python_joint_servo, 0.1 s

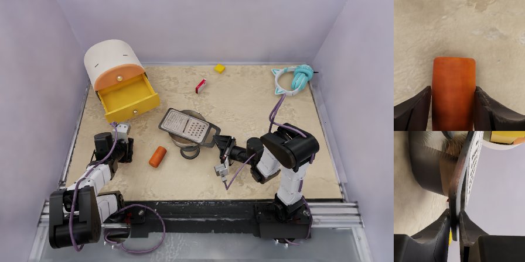R joints 30 110 13 83 -35 -99, 284 -61 79, 40 89 -22, 9 20 98, 9. L joints 8 63 13 5 11 12, 252 310 25, 71 -10 -69, -16 -99 -2, 43. Camera -161 18 974, 47 0 -88, 0 -100 0
right.servo_j([0.528, 1.916, 0.226, 1.444, -0.612, -1.720])
right.gripper.move(0.009)
left.servo_j([0.142, 1.091, 0.223, 0.093, 0.196, 0.216])
left.gripper.move(0.043)

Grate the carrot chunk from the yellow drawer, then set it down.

right.gripper.move(0.000)
left.servo_j([0.146, 1.117, 0.220, 0.154, 0.232, 0.223])
left.gripper.move(0.000)
